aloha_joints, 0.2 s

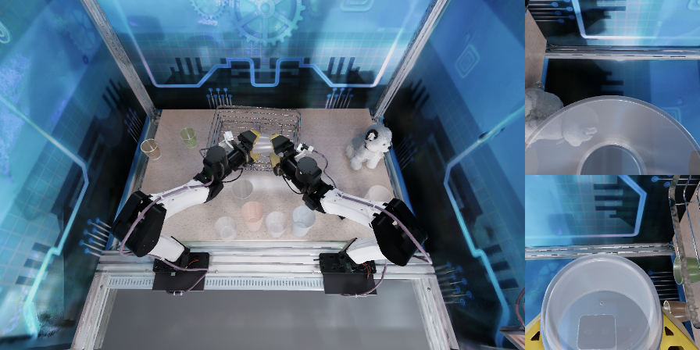R joints 42 80 40 39 7 90, 341 -26 263, 82 57 -2, -2 -1 -100, 90. L joints -34 85 43 42 11 -91, 362 23 267, 71 -71 -1, 1 0 100, 71. Camera -170 1 957, 50 1 -87, 1 -100 0
[-0.586, 1.479, 0.753, 0.725, 0.195, -1.584, 0.77, 0.733, 1.397, 0.689, 0.680, 0.125, 1.568, 0.97]

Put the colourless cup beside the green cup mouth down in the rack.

[-0.586, 1.479, 0.753, 0.725, 0.195, -1.584, 0.65, 0.718, 1.480, 0.759, 0.722, 0.117, 1.573, 0.91]
